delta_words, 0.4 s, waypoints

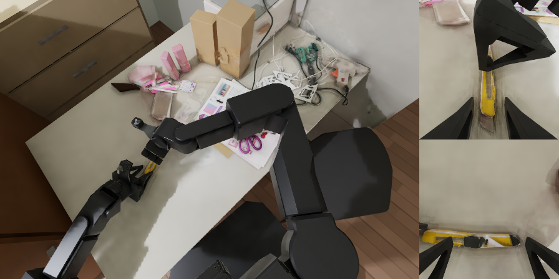R -233 686 259, -42 90 11, 45 10 89, 91. L -277 692 171, 40 60 69, 86 0 -51, 39. Base. Camera 722, -8 92 37, 100 9 0

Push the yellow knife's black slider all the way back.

R right 0 open 2 L down 7 away 4 tipaway 0 close 1 B500500500
